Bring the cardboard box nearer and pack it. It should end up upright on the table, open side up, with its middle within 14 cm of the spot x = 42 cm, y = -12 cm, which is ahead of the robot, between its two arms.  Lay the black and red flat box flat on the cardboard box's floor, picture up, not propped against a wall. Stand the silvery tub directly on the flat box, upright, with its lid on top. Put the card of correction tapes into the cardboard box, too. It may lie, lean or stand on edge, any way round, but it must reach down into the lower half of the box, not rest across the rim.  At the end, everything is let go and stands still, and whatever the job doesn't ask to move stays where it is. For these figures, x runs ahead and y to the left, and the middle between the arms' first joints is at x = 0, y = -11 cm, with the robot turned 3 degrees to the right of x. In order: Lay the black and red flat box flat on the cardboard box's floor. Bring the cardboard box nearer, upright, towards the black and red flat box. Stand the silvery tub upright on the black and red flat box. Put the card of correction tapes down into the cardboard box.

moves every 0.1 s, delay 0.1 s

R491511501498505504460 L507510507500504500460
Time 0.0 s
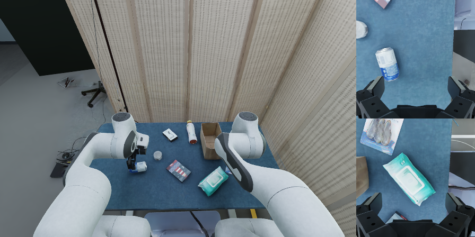C546 R570700363502600499501499400085e570615247 L445701363499600499498499400085e445615247

R482522503496511507460 L515521513499507499460
R478529505494513509460 L520529517499508499460
R478527506494512508460 L519527518499508499460
R478524505494512508460 L517523516500508499460
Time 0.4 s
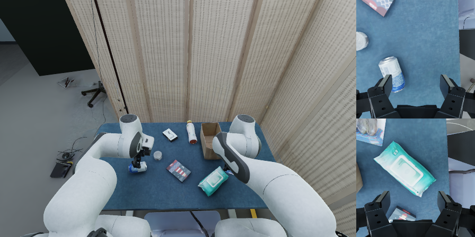C546 R562710364490599491484490402055e570612255 L451711369500600498486498401056e444612256

R478524505494512508460 L518524516499509498460
R478526505493512508460 L518525517499509498460
R479526504493512507463 L518524517500508498461
R479525505492512507472 L518524517500508499470
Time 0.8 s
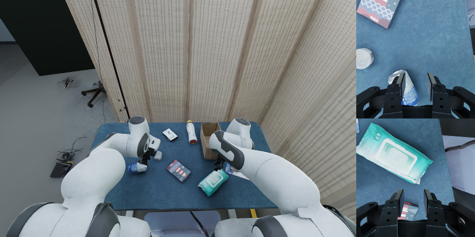C546 R553721365477596484468477408019e570609267 L458721376502600497473498404021e444609270

R478524505492512507481 L519525516500508499479
R478525506492511507490 L519525517499508499488
R478525505492511506500 L518524517499508498500
R478525505491511506500 L518524516499508498500
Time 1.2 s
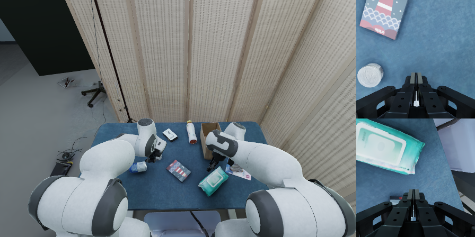C546 R543731366464590477456462419001e570608282 L466731382503600496461498408001e446608285

R479525505490511506500 L518525516500508498500
R479525506490511506499 L519525516500509499500
R479525506490511506499 L518525517500509499499
R478525506489511506499 L518524517499508498499
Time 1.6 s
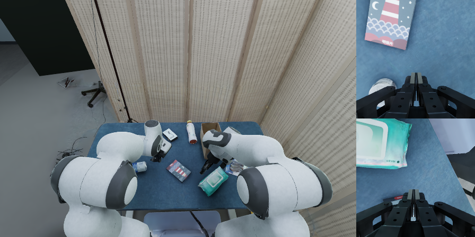C546 R535742368452583470447446434001e568610298 L473742389504600496449498414001e449610299

R478525505489510506499 L518525517499508498499
R480523505489508505499 L517523515500507498499
R483518504491507504499 L515519513500506499499
R486514504493506503499 L511515509500505499499
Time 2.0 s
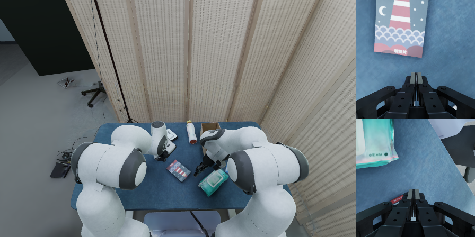C546 R528750369444575465444434450001e566614311 L478751395505600495441499419001e452614310

R493507502497503502499 L506507506
R494507501497502501499 L506507505500502499499
R493506502496503501499 L506507504500503499499
R492509502495502502499 L507509506
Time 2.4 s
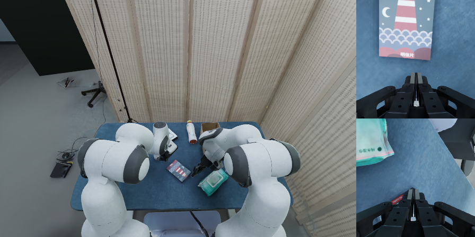C546 R524754370440571464442430458001e566617317 L481754398506600495437500422001e454616316

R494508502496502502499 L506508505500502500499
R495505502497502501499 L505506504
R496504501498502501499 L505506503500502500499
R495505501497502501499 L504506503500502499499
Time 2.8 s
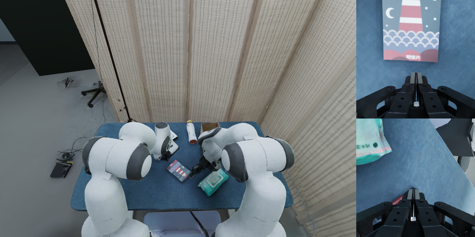C546 R522757370438568462443427463001e565619322 L483757399506600495435500424001e455618319

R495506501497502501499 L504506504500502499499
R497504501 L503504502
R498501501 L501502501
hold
